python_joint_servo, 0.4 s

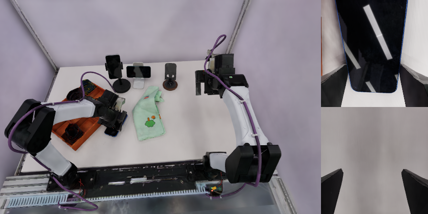R joints -3 66 67 -47 -2 -1, 301 -313 230, 70 0 -72, 0 -100 0, 86. L joints -32 95 50 -26 -3 -7, 263 147 17, 30 -14 -94, -41 -91 0, 72. Camera -203 -71 835, 57 -4 -82, -7 -100 0
right.servo_j([-0.050, 1.147, 1.165, -0.812, -0.030, -0.024])
right.gripper.move(0.086)
left.servo_j([-0.552, 1.652, 0.874, -0.447, -0.045, -0.119])
left.gripper.move(0.072)

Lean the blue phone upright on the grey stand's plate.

right.servo_j([-0.050, 1.147, 1.165, -0.813, -0.028, -0.023])
left.servo_j([-0.569, 1.577, 0.969, -0.591, -0.067, -0.145])
left.gripper.move(0.031)
